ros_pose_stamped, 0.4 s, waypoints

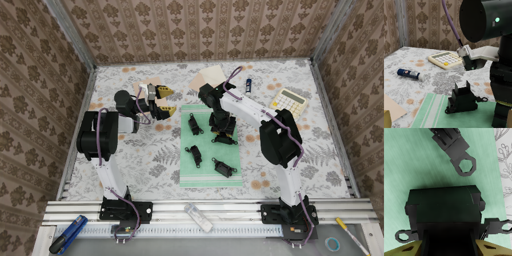R 301 -72 76, -7 -12 -99, -26 -96 13, 31. L 390 135 179, 19 -98 4, -98 -19 4, 77. Camera -146 -2 943, 47 6 -88, 3 -100 -5
right_pose: {position: {x: 0.3009, y: -0.0721, z: 0.0757}, orientation: {x: 0.989, y: -0.135, z: -0.025, w: 0.062}}
right_gripper: {position: 0.0309}
left_pose: {position: {x: 0.3901, y: 0.1347, z: 0.1790}, orientation: {x: 0.544, y: -0.430, z: 0.546, w: 0.470}}
left_gripper: {position: 0.0768}

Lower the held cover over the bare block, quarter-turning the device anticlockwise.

right_pose: {position: {x: 0.2993, y: -0.0738, z: 0.0716}, orientation: {x: 0.988, y: -0.134, z: -0.032, w: 0.067}}
right_gripper: {position: 0.0000}
left_pose: {position: {x: 0.3901, y: 0.1347, z: 0.1791}, orientation: {x: 0.544, y: -0.431, z: 0.546, w: 0.469}}
left_gripper: {position: 0.0781}
